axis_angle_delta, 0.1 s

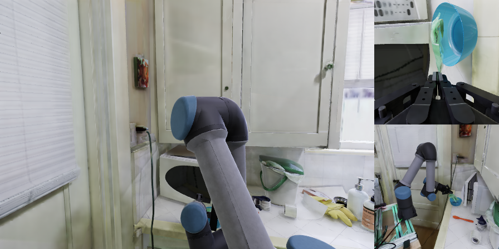R 455 -11 99, 70 -56 -43, -25 37 -89, 1. Camera -155 427 539, 84 -53 -10, -53 -85 0

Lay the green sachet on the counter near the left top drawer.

position: -0.5 0.5 3.1; rotation: -0.84 -0.44 0.33 0.2; gripper: 0.0
